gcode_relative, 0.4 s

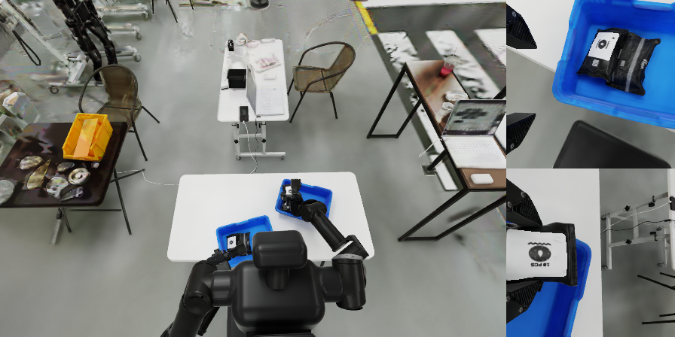R 576 -151 164, 67 1 -74, -3 -100 -4, 64. L 198 230 181, 19 8 -98, -90 -39 -21, 75. Camera -133 47 1540, 55 1 -84, -3 -100 -2

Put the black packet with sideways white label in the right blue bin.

T1 G91 G1 X-27.1 Y-73.5 Z-22.7 A-1.7 B4.8 C-13.7 S22.3
T2 G91 G1 X0.0 Y0.0 Z0.0 A0.0 B0.0 C0.0 S75.5
